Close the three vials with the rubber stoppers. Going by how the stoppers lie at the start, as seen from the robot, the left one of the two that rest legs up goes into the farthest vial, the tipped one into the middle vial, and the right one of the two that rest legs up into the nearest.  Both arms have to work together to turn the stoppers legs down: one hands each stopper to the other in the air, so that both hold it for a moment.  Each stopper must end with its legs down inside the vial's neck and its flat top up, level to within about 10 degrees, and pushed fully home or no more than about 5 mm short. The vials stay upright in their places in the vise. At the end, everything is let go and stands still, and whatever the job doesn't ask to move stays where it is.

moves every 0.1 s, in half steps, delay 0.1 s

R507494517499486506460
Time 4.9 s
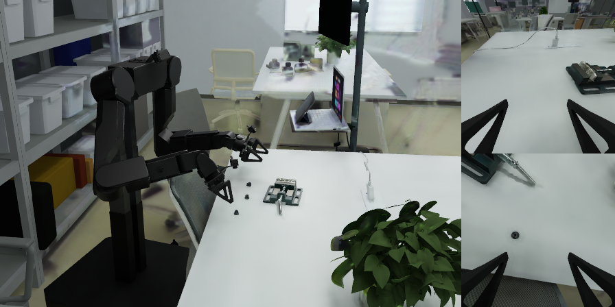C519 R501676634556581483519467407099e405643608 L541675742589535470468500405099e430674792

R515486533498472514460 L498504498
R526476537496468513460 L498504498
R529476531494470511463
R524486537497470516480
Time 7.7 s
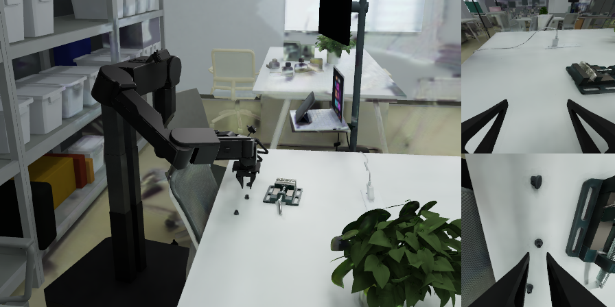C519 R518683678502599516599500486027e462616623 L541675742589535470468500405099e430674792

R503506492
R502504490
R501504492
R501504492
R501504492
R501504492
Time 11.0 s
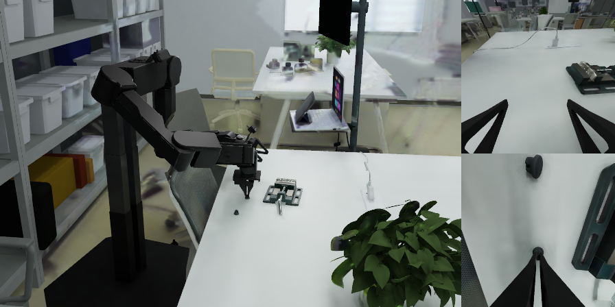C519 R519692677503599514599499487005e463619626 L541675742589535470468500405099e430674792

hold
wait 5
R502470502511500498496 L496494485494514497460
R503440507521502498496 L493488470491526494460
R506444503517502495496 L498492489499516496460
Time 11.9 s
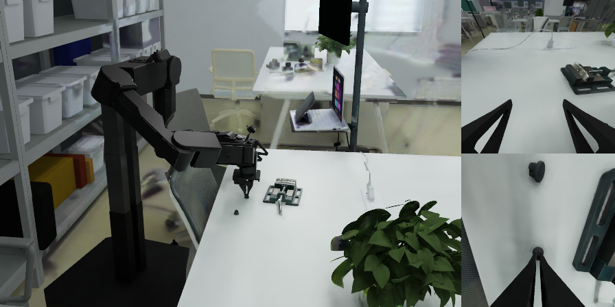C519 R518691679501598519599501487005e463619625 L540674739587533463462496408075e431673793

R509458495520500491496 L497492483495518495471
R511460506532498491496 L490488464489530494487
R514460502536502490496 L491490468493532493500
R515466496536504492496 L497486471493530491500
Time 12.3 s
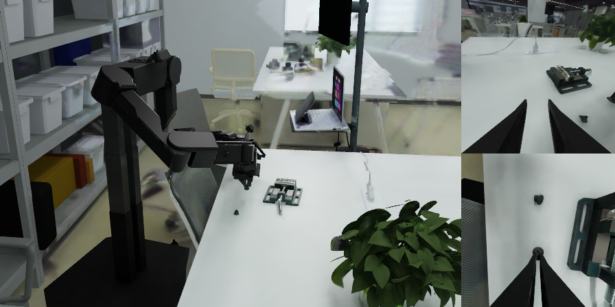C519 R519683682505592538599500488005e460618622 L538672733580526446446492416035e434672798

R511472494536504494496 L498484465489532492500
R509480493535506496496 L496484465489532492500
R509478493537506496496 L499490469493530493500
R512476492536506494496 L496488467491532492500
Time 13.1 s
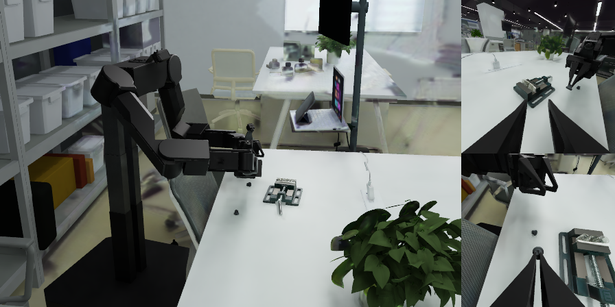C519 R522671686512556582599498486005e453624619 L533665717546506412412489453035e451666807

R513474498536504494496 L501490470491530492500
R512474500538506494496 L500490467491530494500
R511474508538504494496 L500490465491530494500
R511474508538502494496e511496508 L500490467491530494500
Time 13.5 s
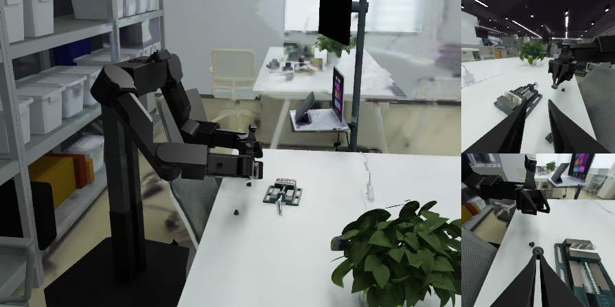C519 R524666686516532593599498484005e452627619 L531661710524495403403492476035e463663806

R513474506538502494496e517492509 L500492467493530495500
R510486502529502495496 L500494467493530495500
R517470505534504494496 L500492465491530494500
R515472507536502494496 L501492462491530494500
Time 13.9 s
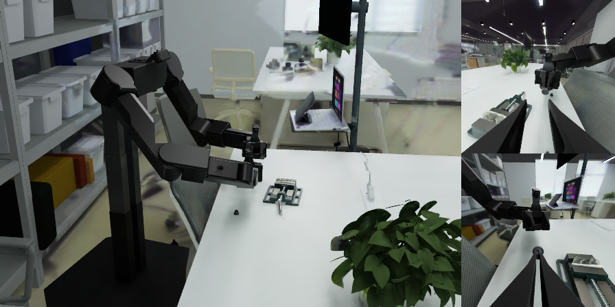C519 R524661688517503599599500483005e453629622 L529658703500487401400496500035e475659801

R513478504525502494496 L499492459494520497500
R510492502513502496496 L499492457496510499500
R509490497509502495496 L492494466496506499500
R509492497507502497496 L493498472500506500500
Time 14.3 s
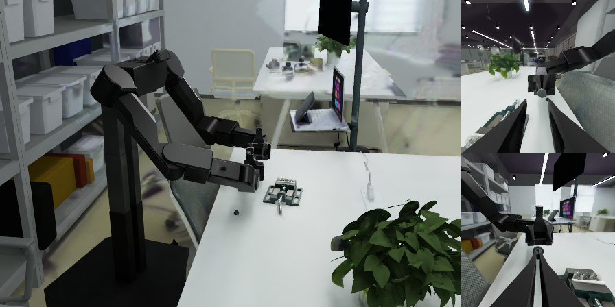C519 R525657688517485597599500483005e455629625 L529657697488483402401499513035e484655795

R508490501507502497496 L494492477
R508492501505502497496 L498490477498504498500
R506490499505502497496e510488500 L494494479e516492491
R506492499505502497496e510488500 L494494477498504500500e516490491
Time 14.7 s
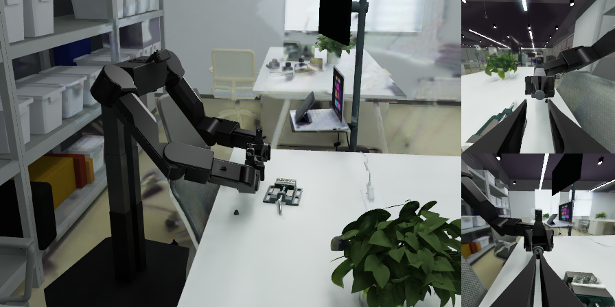C519 R526657689518479596598500482005e456630626 L528656693485483403401500515035e485655792

R503494496504500499496 L493492483498506498500
R509490493 L500494490
R509488495 L499496492
R509488497 L497498493
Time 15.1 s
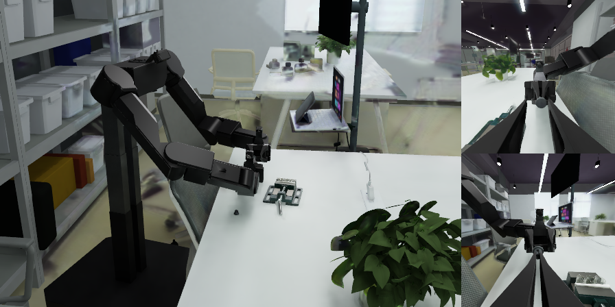C519 R525658689518476595598502482005e457629626 L527656691483482403401500517035e487654791

R509486497 L497498493
R509488497 L497498493
R509488497 L497498493
R506490499 L499496494
R504494499 L499498496
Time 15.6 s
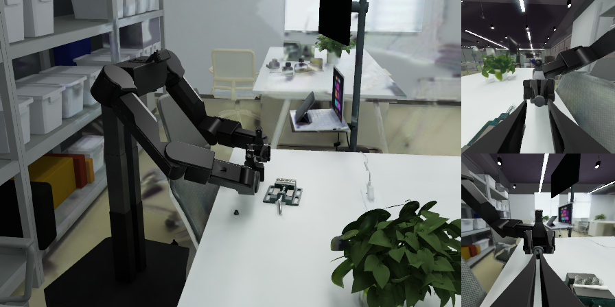C519 R526656689518477596598501482005e457629626 L527656691483482403401500517035e487654791

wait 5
L497502495
L495502493
L495502493
L496502497
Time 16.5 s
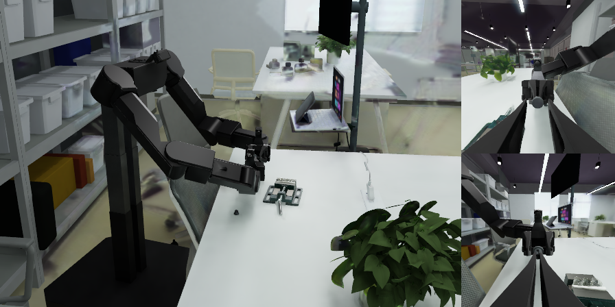C519 R526656689518477596598501482005e457628626 L526655689482481403402501518035e487654790

hold
hold
hold
L500502502500500500465
L500500502500500500465
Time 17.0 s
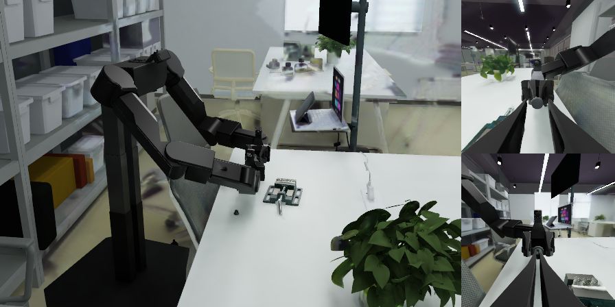C519 R526656689518477596598501482005e457628626 L526655689482482403402501518028e487654790

L500500500500500500479
L500498502500500502483
L500500502500500500483
L500498500500500500483
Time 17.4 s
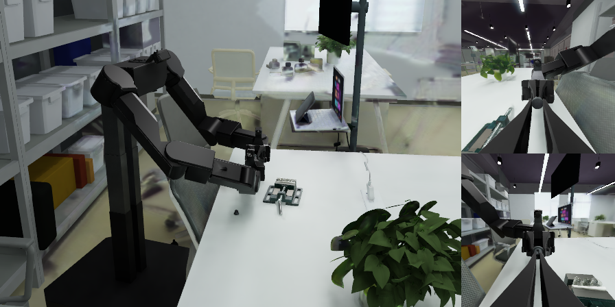C519 R526656689518477596598501482005e457628626 L526655689483482403402501518018e487654790

hold
hold
hold
hold
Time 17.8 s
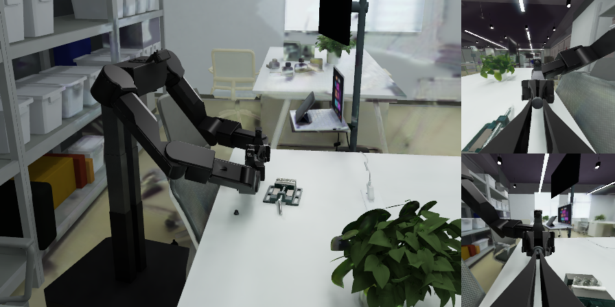C519 R526656689518477596598501482005e457628626 L526655689483482403402500518018e487654790

R500500502500500500524
R500500502500500500524
R498502502500500500518
R498502500
hold
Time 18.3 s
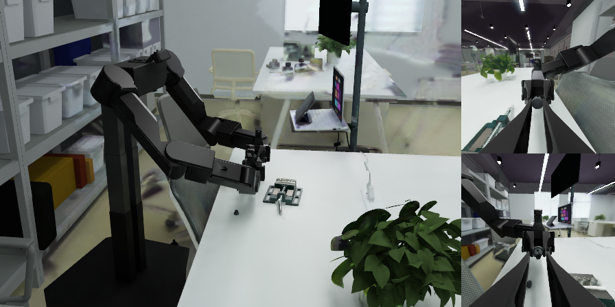C519 R526656689518477596598501482027e457628626 L526655689483482403402500518018e487654790

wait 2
R495504485496500501500 L513490517510494504490
R491504470494502501500 L525480531521488508490
R488500474487504504500 L528476525528484505490
R489496482483504505500 L529480517532482505490
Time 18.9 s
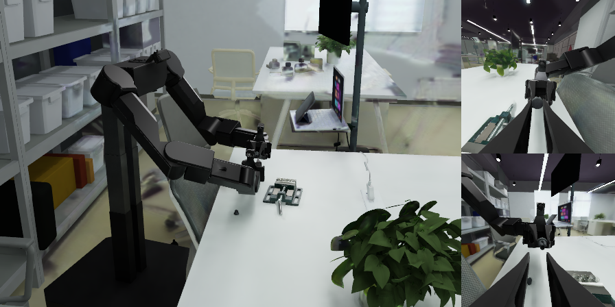C519 R526657687519481596598501480027e456628625 L530653691489491401401493512018e486654792

R487484496487502502500 L520472503530484505490
R484490507487500504500 L511470496530486505490
R481494507487500504500 L514466498530486505490
R483492503485502504500 L516464499530488505490
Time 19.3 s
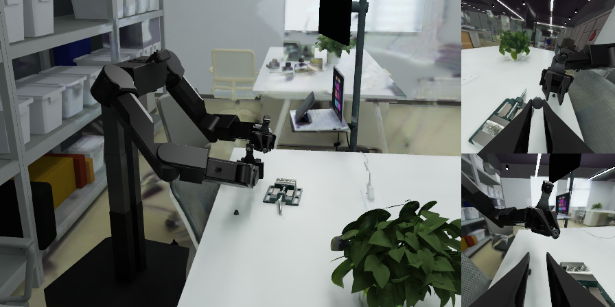C519 R526656686523495597597501477027e451628619 L536650692504515401402483494018e487652797

R483492503485502504500 L523456498528486505490
R485492505485502504500 L525454496528486505490
R484494507485504504500 L519458495530486505490
R483494507485502504500 L523458494530486505490
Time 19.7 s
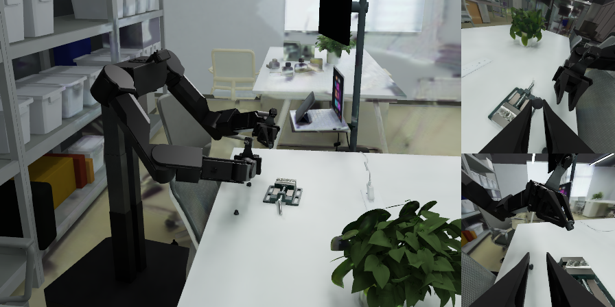C519 R524654686526507596596502474027e447627616 L542645692514539409405478477018e492648796

R479498506483500505500e486482477 L520472491528486505490
R482500509483502505500e490478478 L524490490528484505490
R480496509483500505500 L517516487527486507490
R484484507484500501500 L520528487529486507490
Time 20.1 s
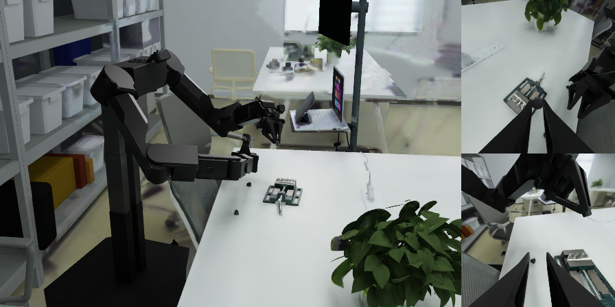C519 R522655688529520594595504470027e444625612 L548643693522559422411480460018e498643792

R489482506482500501500 L526536490531484509490
R484486507483500503500 L530538491531482511490
R487486506483500503500 L530538491531484511490
R486486508483500503500 L530540491531484511490
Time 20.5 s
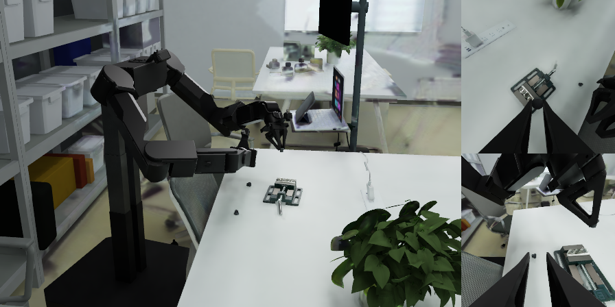C519 R521654688530533590594503467027e443622609 L553650693525576440418484445018e502640785

R487486506482502501500 L532542493532482512490
R486486508484502501500 L529544495532482512490e535452459
R484486509485500504500 L530544493533482510490e538446458
R486486508483500503500 L534542502537482508490
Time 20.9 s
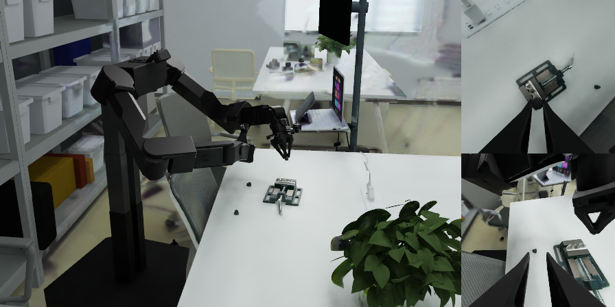C519 R519653689532545584593502464027e443619607 L558658692524589462427491432018e507634776

R489488504490498500500 L522528500521488506490
R489488504496498499500 L509528493510496504490
R494496501496500501500 L508532501508496503490e509484493
R494494501494500501500 L509536506508494503490e511480494
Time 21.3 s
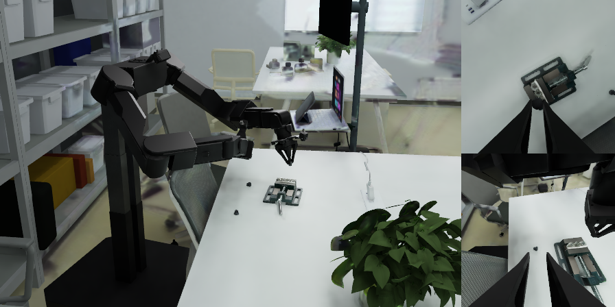C519 R518652690531551580593501463027e443617607 L561664691522594475432496426018e511629770

R496494499 L511524506508498499490
R494492501496500499500 L511518506506496499490
R494496499 L509518506506496499490
R494494501 L506516501
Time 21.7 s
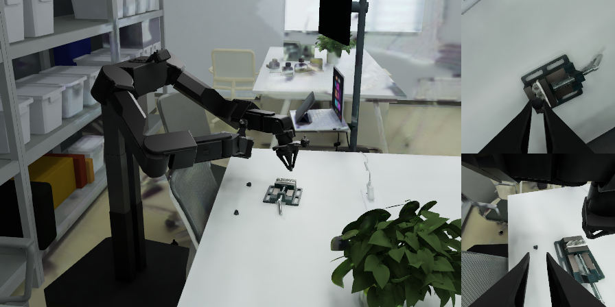C519 R518652691532554578593501462027e443616607 L563669692521595479434498425018e512627769

R496494499496500499500 L505514497504498501490e510480492
R496494497 L504516499e510478490
R496494499 L511508506507500497490
L511504508
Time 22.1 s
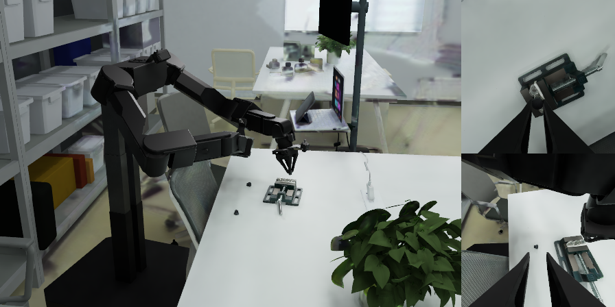C519 R517651690532555577593500462027e443616606 L562672691520596480434498425018e513625768

L507502505
L507498505
L508498503
L508498503
L506498503
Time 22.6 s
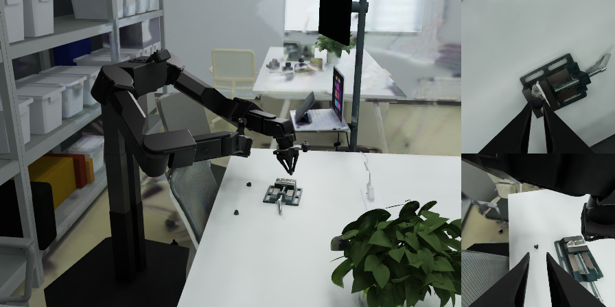C519 R517651691532555577593500462027e443615606 L563673692520596481435499424018e513624768

hold
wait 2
L500508500
L500514500
L498520500
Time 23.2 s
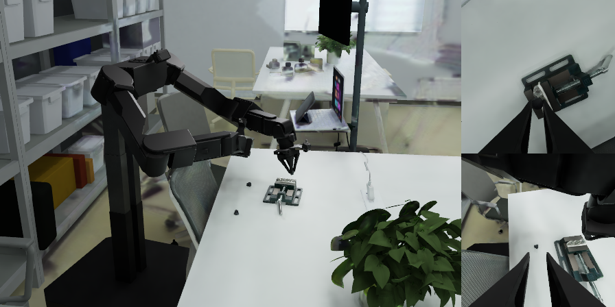C519 R517651690532555577593500462027e443615606 L564673692522596482435500424018e513624768

L494522497
L493522495
L489524492e501496492
L487522494e503494494
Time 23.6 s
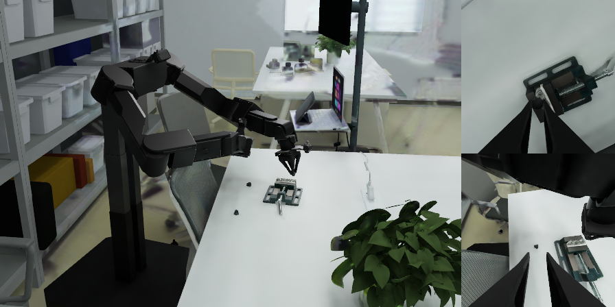C519 R517651690532555577593500462027e443615606 L565675692522596481435500424018e513624767

L494512501
hold
hold
hold
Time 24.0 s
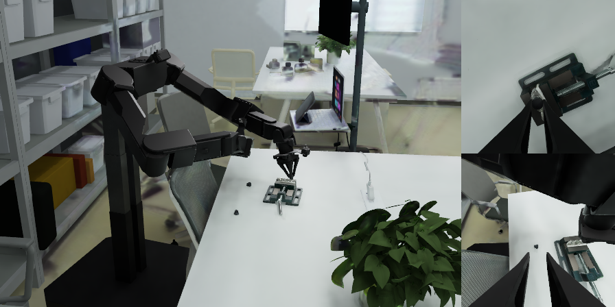C519 R517651690532555577593500462027e443615606 L563677691522596482435500424018e513624767

hold
L500504502
L501508504
L499510504
L497512504
L496512501
L496514499
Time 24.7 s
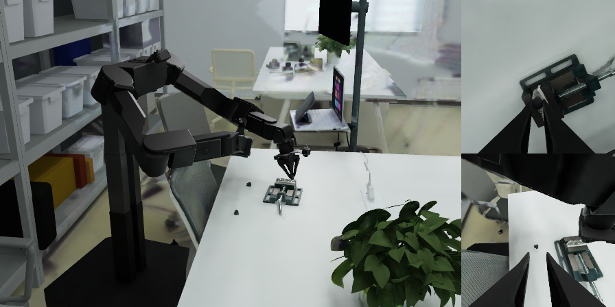C519 R517651690532555577593500462027e443615606 L564677691522596482435501424018e513624767

L494518499
L491522503e500498498
L491528505e500498498
L492526511506500503490
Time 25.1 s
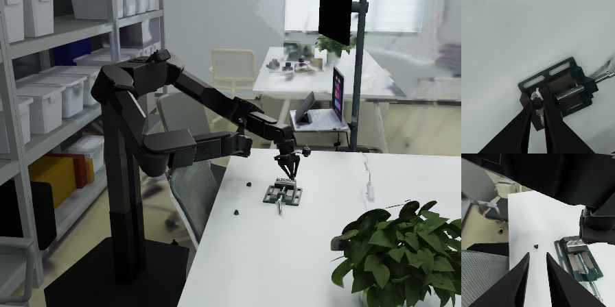C519 R517651690532555577593500462027e443615606 L564678690523595479434500424018e513623766

L494520509
L494520509
L494520509
L494520511
L496520511
L494518509
L494518509
L494518509
L494518509
L494518509
L494518509
L494518509
L497502506
L500486500
L500484500
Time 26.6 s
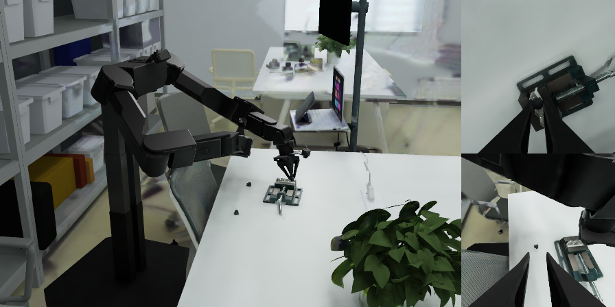C519 R517651690532555577593500462027e443615606 L563678690522596481434500424018e514622766

L504482499
L502484498
L504486499
L504486499
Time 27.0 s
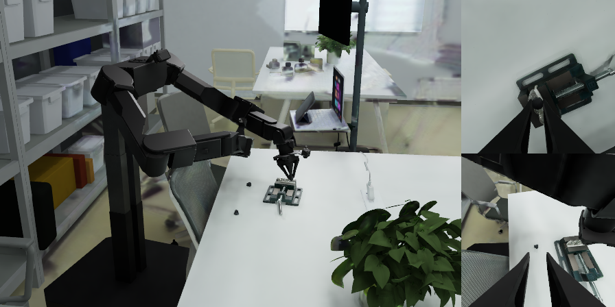C519 R517651690532555577593500462027e443615606 L563678690520596482435500424018e514622765

L504486499
L504486499
L504486499
L504490499
L501492496
L499492494
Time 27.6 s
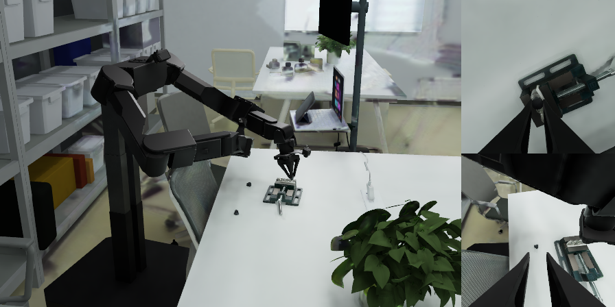C519 R517651690532555577593500462027e443615606 L564677691521596482435500424018e514622766

L499494494
L500496498
hold
hold
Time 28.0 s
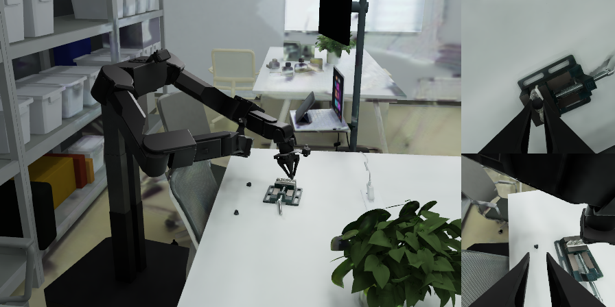C519 R517651690532555577593500462027e443615606 L563677690521596482435500424018e514621766

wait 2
L501504506
L502506511
L502510514
L498510510
L495506503
L494506499
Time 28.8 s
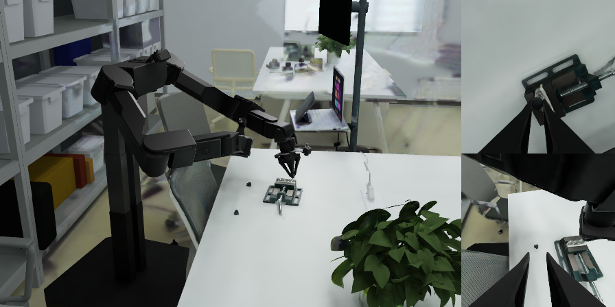C519 R517651690532555577593500462027e443615606 L565676692522596482435501424018e514621767

L496506499
L496508501
L496508501
L496508501
L498506502
hold
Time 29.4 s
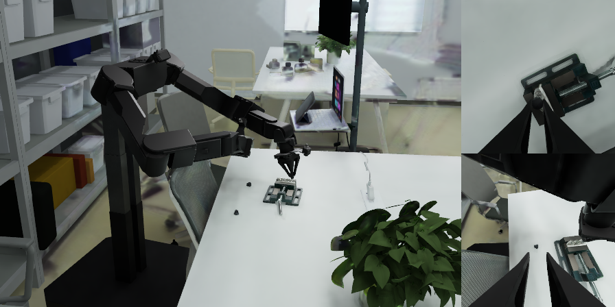C519 R517651690532555577593500462027e443615606 L564677692522596482435501424018e514621767

hold
hold
L497500495
L495498491
L496498489
L497498493
L499498496
L499498496
L499498494
L499498496
L499498496
L499498496
L499498496
L499498496
L499498496
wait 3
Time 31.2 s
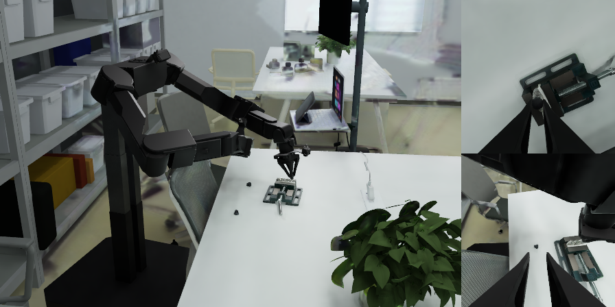C519 R517651690532555577593500462027e443615606 L564677691521596482435500424018e514622767

hold
L500502498
L500504498
L500506500
L502508502
L503510505
L501514504
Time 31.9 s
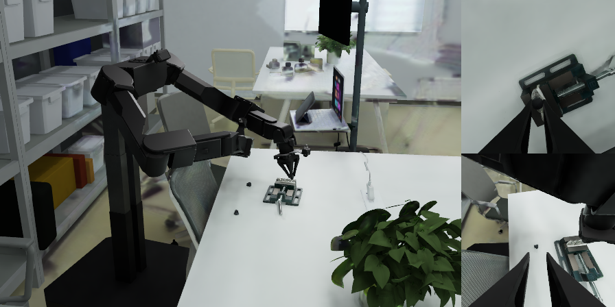C519 R517651690532555577593500462027e443615606 L564677691522596482435500424018e514622766

L499518504
L497522504
L495524505e500500498
L495522505e500498500
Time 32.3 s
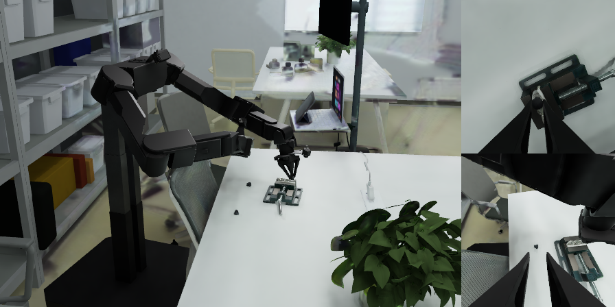C519 R517651690532555577593500462027e443615606 L564679691522596481436500423018e514622766

L499512506
L497508504
L497508506
L497508504
L497508504
L497508504
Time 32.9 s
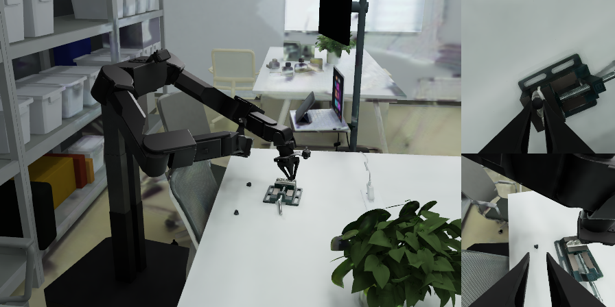C519 R517651690532555577593500462027e443615606 L564680691522596482436500423018e514622766

L497508504
L497506504
L497508504
L497506504
L499506504
L499506504
L499504504
L499506504
L499504504
L499504504
L499504504
L500504502
L498504502
L500504502
L500504502
R499506494 L500502502502500500525
R496512487 L500500500502500500525
R497518481 L502500500500500500521
